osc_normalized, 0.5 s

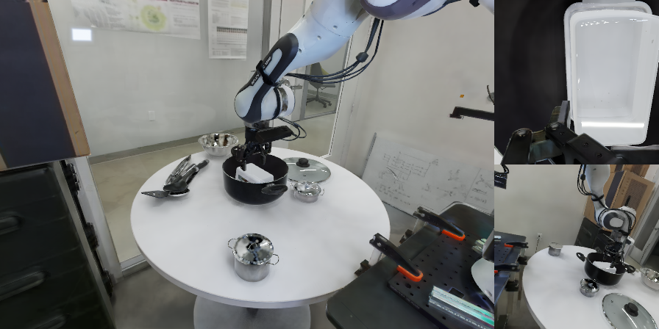R 696 69 95, 4 2 -100, -7 100 1, 82. Camera 45 542 509, 74 -51 -45, -55 -83 2

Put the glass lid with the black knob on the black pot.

[0.016, -0.401, 0.132, -0.007, 0.007, -0.156, -1.00]
